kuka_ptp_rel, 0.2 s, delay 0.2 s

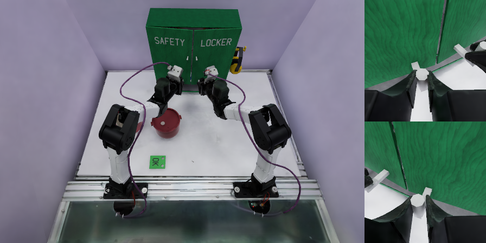R joints 25 113 67 42 2 -1, 525 -60 163, 91 40 -8, 41 -91 1, 17. L joints -26 114 71 39 4 1, 525 40 168, 86 -49 -10, -50 -87 0, 16. Camera -107 37 850, 49 0 -87, -1 -100 0

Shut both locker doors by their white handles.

R: PTP_REL {A1 -0.17, A2 0.68, A3 1.03, A4 -0.33, A5 -0.02, A6 0.00}
R: GRIP(14.6)
L: PTP_REL {A1 0.07, A2 0.71, A3 0.97, A4 -0.14, A5 -0.01, A6 -0.36}
L: GRIP(14.1)
